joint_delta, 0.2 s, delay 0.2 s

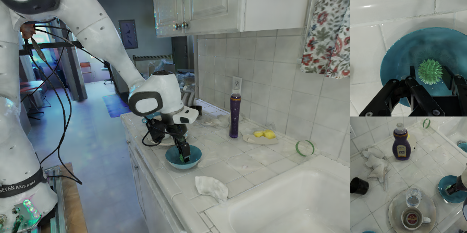R joints 1 16 -13 -138 13 164 -9, 523 -127 33, 17 -4 -98, 24 97 0, 47. Camera 165 -685 482, 47 80 -38, 85 -53 -7

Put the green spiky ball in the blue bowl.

R507482492489489493509504
